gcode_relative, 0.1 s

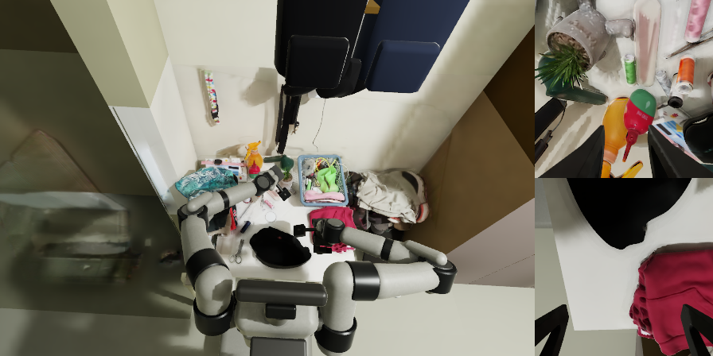R 301 -181 148, -1 0 -100, 100 -2 -1, 89. L 587 13 151, 51 0 -86, -57 75 -34, 34. Camera -140 40 1215, 57 -1 -82, 2 -100 3

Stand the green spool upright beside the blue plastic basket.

T2 G91 G1 X10.2 Y1.8 Z-9.6 A0.0 B0.4 C0.7 S35.6
